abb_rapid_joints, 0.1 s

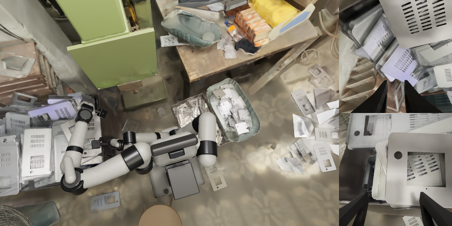R joints 9 -23 -87 -100 -3 69 -4, 134 402 124, 1 83 -56, 100 -6 -7, 60. L joints -76 98 -75 -123 -35 -4 -67, 359 418 212, 26 42 -87, -86 51 -1, 19. Camera -88 42 1302, 27 -7 -96, -26 -97 0
T_ROB_R: MoveAbsJ [9.5,-23.4,-86.6,-100.3,-2.7,69.1,-4.4], vmax, fine, tool0;
T_ROB_R: g_MoveTo 60.0;
T_ROB_L: MoveAbsJ [-76.3,97.6,-75.0,-123.2,-35.1,-4.0,-66.9], vmax, fine, tool0;
T_ROB_L: g_MoveTo 19.0;

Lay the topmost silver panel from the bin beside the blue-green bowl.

T_ROB_R: MoveAbsJ [9.5,-23.5,-86.7,-100.3,-2.7,69.1,-4.3], vmax, fine, tool0;
T_ROB_R: g_MoveTo 61.5;
T_ROB_L: g_MoveTo 19.9;
